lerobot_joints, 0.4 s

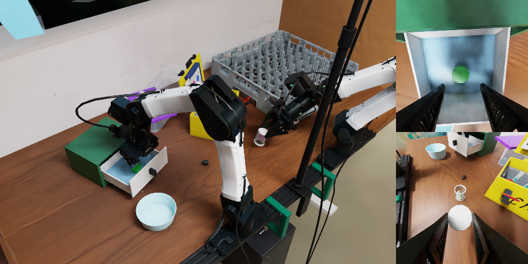R joints 32 54 18 -6 -31 -25, 186 -45 109, 30 76 -58, 93 -36 1, 39. L joints 18 101 73 -49 3 2, 359 362 101, 24 4 -97, 26 -97 3, 60. Camera -356 698 881, 58 -48 -66, -63 -77 0
{"right_j1.pos": 31.6, "right_j2.pos": 54.2, "right_j3.pos": 18.4, "right_j4.pos": -5.7, "right_j5.pos": -30.6, "right_j6.pos": -25.0, "right_grip.pos": 40, "left_j1.pos": 17.8, "left_j2.pos": 101.2, "left_j3.pos": 73.1, "left_j4.pos": -49.1, "left_j5.pos": 3.2, "left_j6.pos": 1.9, "left_grip.pos": 61}

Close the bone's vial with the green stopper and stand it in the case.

{"right_j1.pos": 31.6, "right_j2.pos": 54.2, "right_j3.pos": 18.4, "right_j4.pos": -5.7, "right_j5.pos": -30.5, "right_j6.pos": -25.0, "right_grip.pos": 0, "left_j1.pos": 18.0, "left_j2.pos": 101.3, "left_j3.pos": 74.4, "left_j4.pos": -49.0, "left_j5.pos": 1.5, "left_j6.pos": 1.2, "left_grip.pos": 62}
